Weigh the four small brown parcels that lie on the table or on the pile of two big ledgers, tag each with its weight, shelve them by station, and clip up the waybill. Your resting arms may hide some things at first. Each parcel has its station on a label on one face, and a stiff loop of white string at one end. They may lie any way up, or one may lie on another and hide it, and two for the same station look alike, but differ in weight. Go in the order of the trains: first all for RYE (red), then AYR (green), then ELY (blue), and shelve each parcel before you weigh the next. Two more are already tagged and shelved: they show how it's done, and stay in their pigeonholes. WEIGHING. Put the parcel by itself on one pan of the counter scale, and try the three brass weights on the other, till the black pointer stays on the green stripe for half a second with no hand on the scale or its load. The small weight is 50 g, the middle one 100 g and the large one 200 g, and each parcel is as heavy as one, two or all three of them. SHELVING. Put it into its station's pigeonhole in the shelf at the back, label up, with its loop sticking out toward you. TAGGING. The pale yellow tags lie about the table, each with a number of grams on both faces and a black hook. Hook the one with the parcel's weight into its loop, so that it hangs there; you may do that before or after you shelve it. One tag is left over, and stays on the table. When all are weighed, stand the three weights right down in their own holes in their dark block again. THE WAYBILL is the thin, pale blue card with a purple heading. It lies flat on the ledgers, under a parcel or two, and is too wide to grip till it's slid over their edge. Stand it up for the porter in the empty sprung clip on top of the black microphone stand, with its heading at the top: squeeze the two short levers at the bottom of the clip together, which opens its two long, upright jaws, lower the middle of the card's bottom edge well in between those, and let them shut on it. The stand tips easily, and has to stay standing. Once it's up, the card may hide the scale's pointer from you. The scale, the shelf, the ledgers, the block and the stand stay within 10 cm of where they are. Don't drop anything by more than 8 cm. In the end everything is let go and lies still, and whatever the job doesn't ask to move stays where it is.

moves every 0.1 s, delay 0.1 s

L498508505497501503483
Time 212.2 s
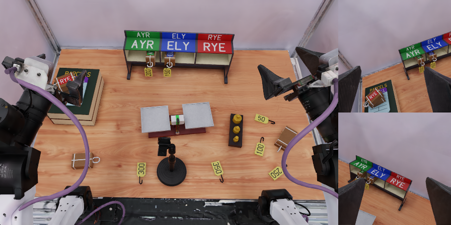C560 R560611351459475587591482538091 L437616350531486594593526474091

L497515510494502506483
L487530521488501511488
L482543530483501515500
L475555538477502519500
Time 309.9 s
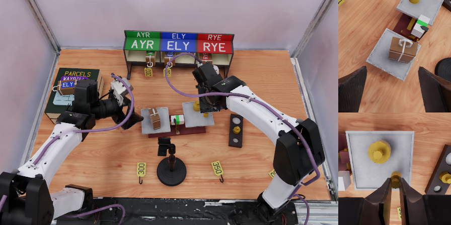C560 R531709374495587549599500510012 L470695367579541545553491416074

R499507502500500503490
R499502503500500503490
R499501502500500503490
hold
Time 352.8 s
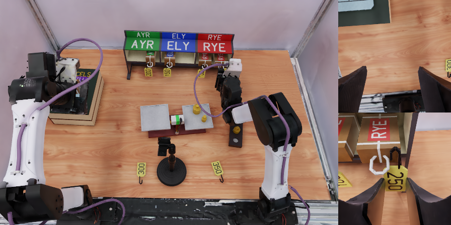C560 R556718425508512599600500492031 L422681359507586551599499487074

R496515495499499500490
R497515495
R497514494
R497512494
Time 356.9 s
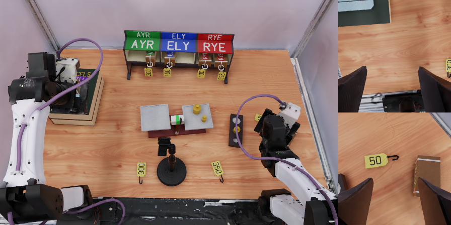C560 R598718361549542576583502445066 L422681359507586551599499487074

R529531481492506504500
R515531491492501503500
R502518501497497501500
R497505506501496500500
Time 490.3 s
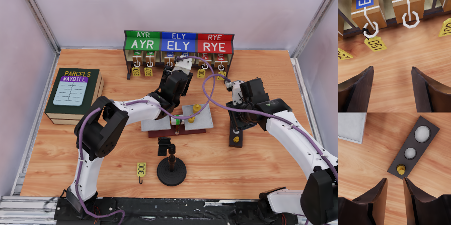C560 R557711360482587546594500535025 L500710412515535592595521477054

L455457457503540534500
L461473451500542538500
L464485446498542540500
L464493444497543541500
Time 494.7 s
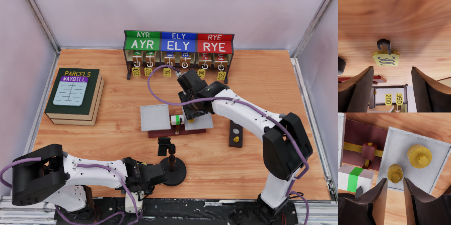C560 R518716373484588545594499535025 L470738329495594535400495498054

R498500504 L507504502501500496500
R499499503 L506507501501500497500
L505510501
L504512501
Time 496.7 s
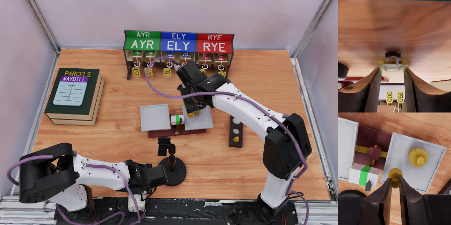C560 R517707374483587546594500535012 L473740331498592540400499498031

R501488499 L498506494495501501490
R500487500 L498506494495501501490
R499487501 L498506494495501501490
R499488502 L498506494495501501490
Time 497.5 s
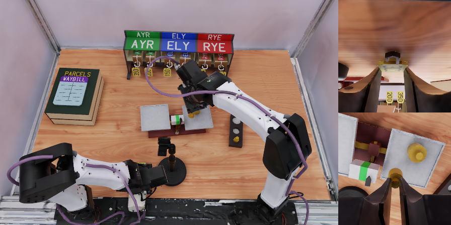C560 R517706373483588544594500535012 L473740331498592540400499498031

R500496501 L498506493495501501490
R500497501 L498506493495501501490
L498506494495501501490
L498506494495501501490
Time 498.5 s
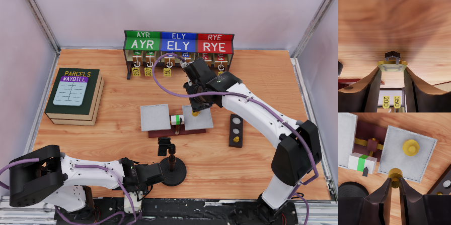C560 R523699371480586548593502536012 L468737329499594533400501494031

R576514487500495498490 L455441538508473480490
R576534496500495498490 L463440548510468475490
R571546506501494498490 L473439555512465472490
R554555511501494498490 L490438563514463468490
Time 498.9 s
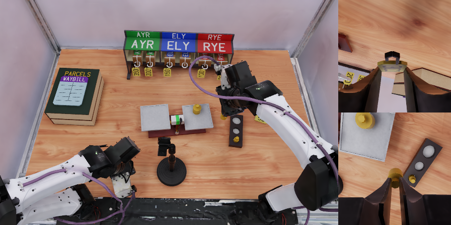C560 R549700367482585549595501532012 L453723340507592539410523463031

R539560512502494499490 L502438568516462465490
R519554505500494499490 L514444571516461462490
R507549499498495500490 L521447572516459460490
R499534500498496500490 L529451572516458458490
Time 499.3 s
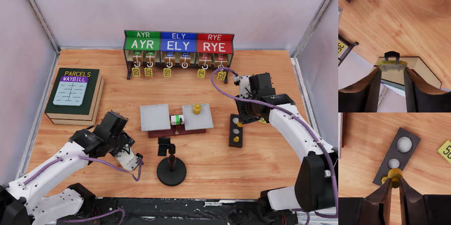C560 R564715368484586548595500532012 L451714356514587548438546436031

R498526501498497500490 L533451572516457456490
R497521500497497500490 L538455571516456455490
R498519499497497500490 L541458570515456454490
R498520497496498500490 L545462568514456453490
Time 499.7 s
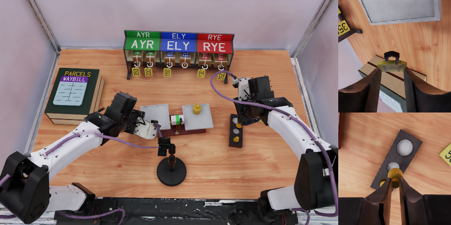C560 R564717369483585549594500533012 L460711373521579557482561423031

R498520496496498500490 L548463567513456453490
R499518496496498499490 L554465566513457452490
R499511497 L558466565513457451490
R499503500 L561470564513457451490
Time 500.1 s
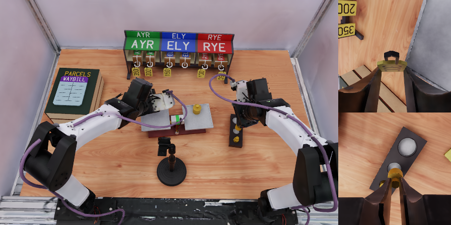C560 R564722368483587546594500535012 L473713388523572566532558425031

L563472564513456451490
L567476564513457450490
L570478563514457450490
L571483560514460451490
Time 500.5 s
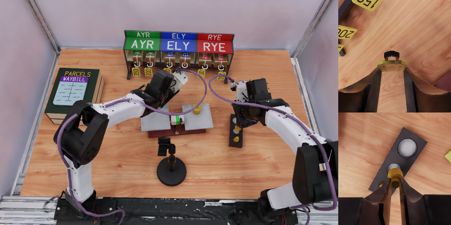C560 R564722368483587546594500535012 L492720402521564574574539445031

L572486558515462453490
L564487552514469460490
L555485547514474467490
L536473543513482476490
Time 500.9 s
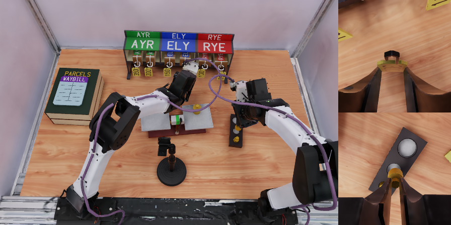C560 R564722368483587546594500535012 L512731414518556581595513470031

L522461543514487483490
L511452535513490487490
L506451528513491490490
L501457520511492492490
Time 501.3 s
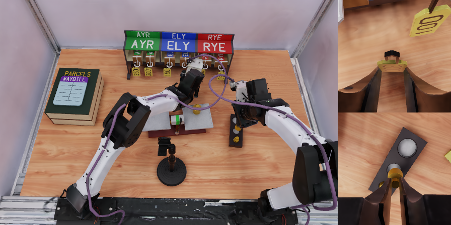C560 R564722368483587546594500535012 L520733421519552584597503477031

L499461518510492493490
L499462518510492494490
L499462518510492494490
L499464516509493494490
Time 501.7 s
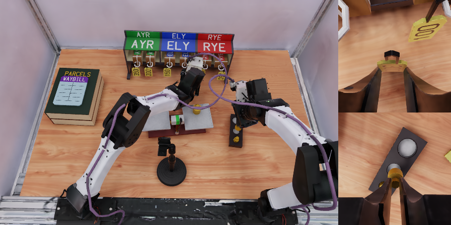C560 R564722368483587546594500535012 L521731422518550585598501478031

L498472512507494495490
L498481507505496497490
L498486505503498498490
L500487503503500498490
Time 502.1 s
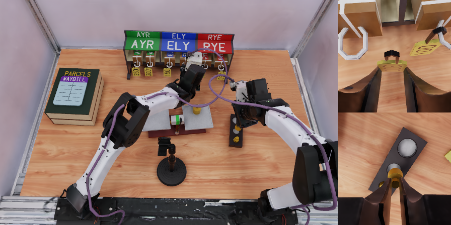C560 R564722368483587546594500535012 L520726425515545588599499484031

L501489502
L501491500
L501493499
L501494498
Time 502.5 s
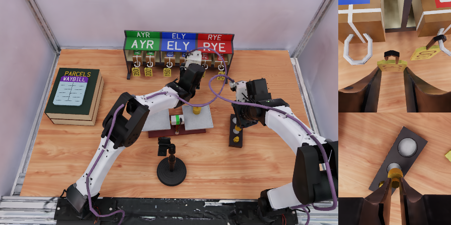C560 R564722368483587546594500535012 L520725426515543589599498485031

L501496498
L500499498
L500504497
L500507497
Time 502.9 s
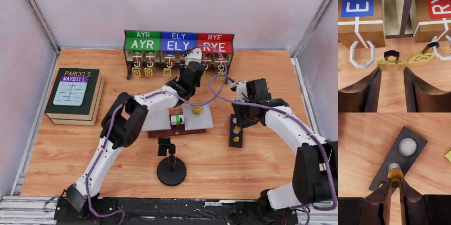C560 R564722368483587546594500535012 L521722426515541590599497484031

L500509497
L500507497
L500506498
L500505499
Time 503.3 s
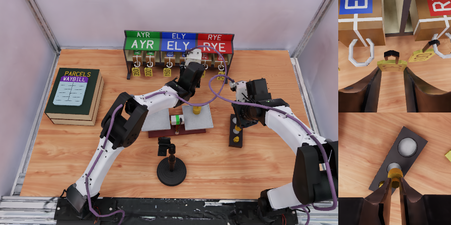C560 R564722368483587546594500535012 L521723426516542590599497484031

L500503499
L500503499
L500503500
L500500499
L500497498
L500497498
L500497498
L496497500499499501490
L493497502
L490497505499497501490
L487496507500497500490
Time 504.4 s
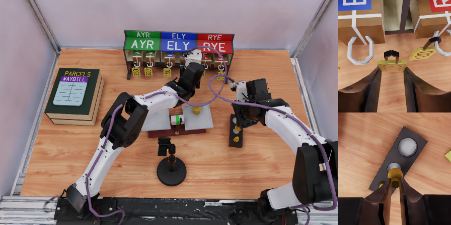C560 R564722368483587546594500535012 L520723425516543589599498484031

L485495509500496500490
L485495510500496500490
L489494507
L493494505
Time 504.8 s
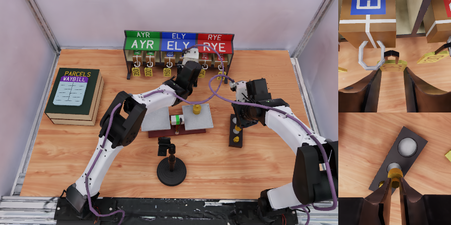C560 R564722368483587546594500535012 L517723427514543589599498486031

L494494504
L494494504
L494497504
L495500505501498499490
L495505504
L494509504
L494509504
L494509504
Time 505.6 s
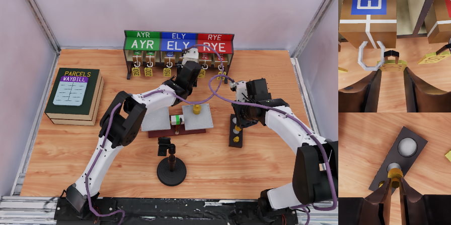C560 R564722368483587546594500535012 L517724427514543589599498486031

L495507504
L496506503
L496506503
L496506503
L496506503
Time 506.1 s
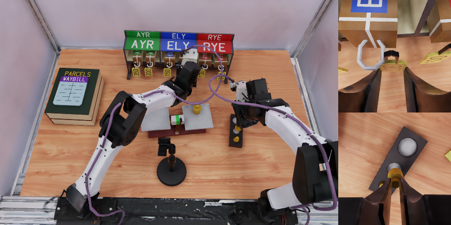C560 R564722368483587546594500535012 L517724427514542590599498486031

L496506503
L497506502
L497506501
L499507500
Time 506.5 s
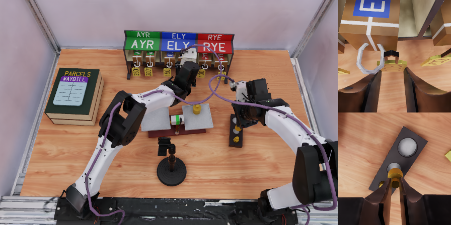C560 R564722368483587546594500535012 L516724428513541590599497487031

L499507499
L499507499
L499507499
L499506499
L499506499
L499506499
L499505499
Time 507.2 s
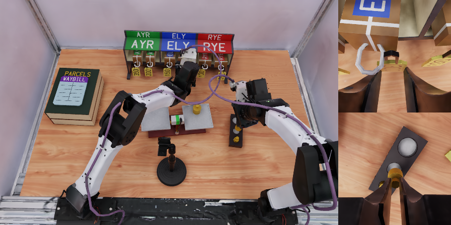C560 R564722368483587546594500535012 L516725429513541590599497487031

L500502499
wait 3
L500496497499500501490
L500493495
L501488494
L502483493
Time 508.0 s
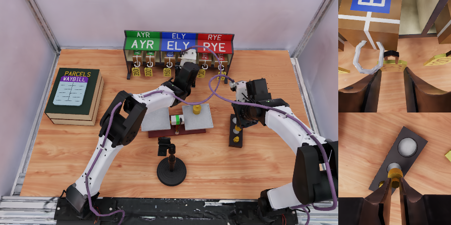C560 R564722368483587546594500535012 L515726428512542590599498487031

L502482493
L504481494
L505479496
L506477496502502498490
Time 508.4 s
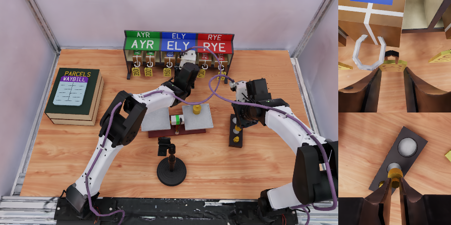C560 R564722368483587546594500535012 L514727428510544589599500489031

L507477497502502497490
L508476497502503497490
L507477497502502497490
L506478499502502497490
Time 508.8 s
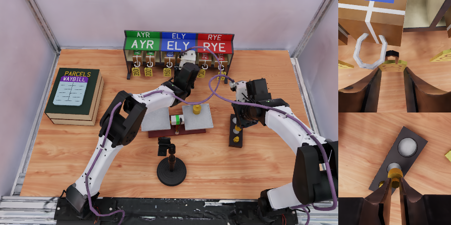C560 R564722368483587546594500535012 L514727427509545589599501489031

L506480500503502497490
L505489499502502498490
L505500499
L504505499
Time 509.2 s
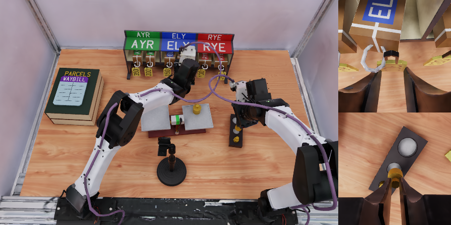C560 R564722368483587546594500535012 L514721427511543590599499489031

L504503500
L503503500
L503502500
L502502500
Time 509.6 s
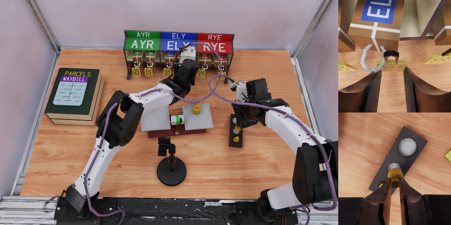C560 R564722368483587546594500535012 L514721427512543590599498488031

L502502501
L501502501
L501502501
L500503501
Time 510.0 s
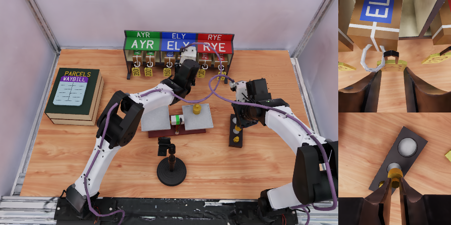C560 R564722368483587546594500535012 L515721427512543590599498487031

L500503501
L499504501
L499504501
L496504502
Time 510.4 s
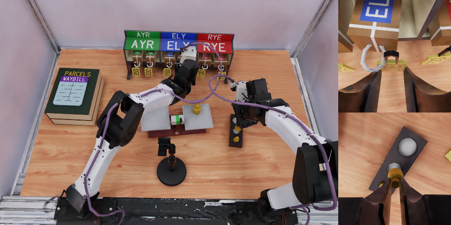C560 R564722368483587546594500535012 L515720427512542590599498487031

L494504504499499501490
L491504506499498501490
L488504507
L489504506
L491504505
L491504505
L491504505
L492507506500498500490
L492510506
L492515505
L492520504499498501490
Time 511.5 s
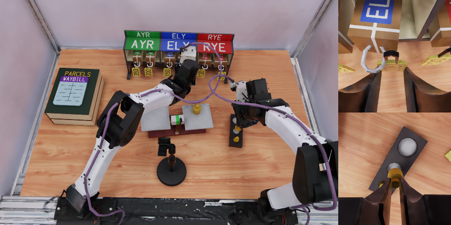C560 R564722368483587546594500535012 L515721427513541590599497487031

L492517504
L492515503498498502490
L491515501497498503490
L491516501496498503490
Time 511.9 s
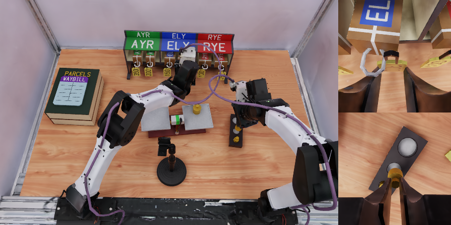C560 R564722368483587546594500535012 L515721428513539591599496487031

L490516501496498503490
L491516500496498503490
L491515500497498503490
L493511499497499502490
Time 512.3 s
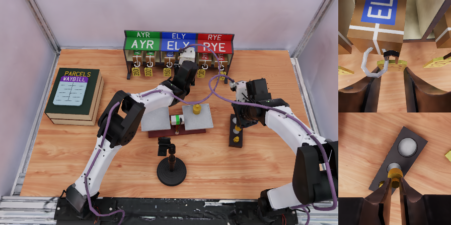C560 R564722368483587546594500535012 L514723429512540591599496488031

L496506498
L498504497
L499503498
L499502498
